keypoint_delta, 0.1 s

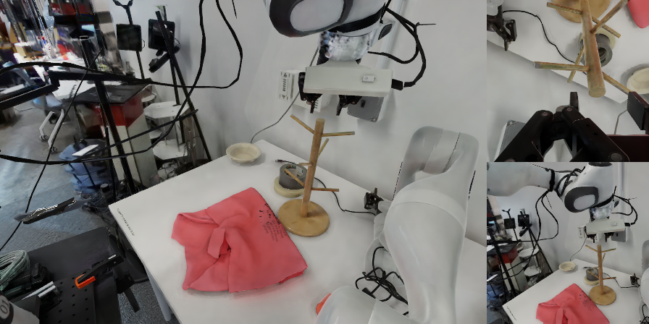R 192 209 563, 11 87 48, -97 0 22, 54. Camera 598, 0 53 84, 100 0 0

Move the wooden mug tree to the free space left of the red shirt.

R502528516505499499497500501
